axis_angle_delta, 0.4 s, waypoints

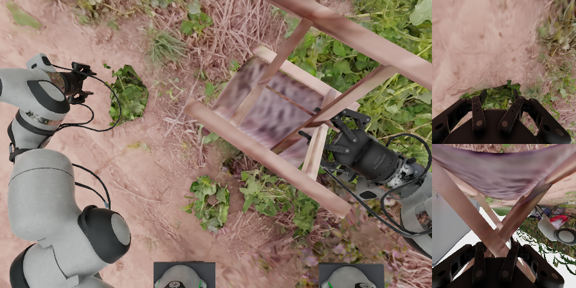R 546 -43 527, 55 83 -6, -83 55 -11, 54. L 739 627 158, 28 -17 -94, 89 -33 32, 70. Camera 487 145 1055, 3 3 -100, -1 -100 -3

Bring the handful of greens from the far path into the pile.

right position: 1.5 -1.5 3.6; rotation: 0.88 0.41 -0.24 5.3; gripper: 1.3
left position: 0.3 0.0 -0.2; rotation: -0.81 -0.53 0.25 1.9; gripper: 7.0
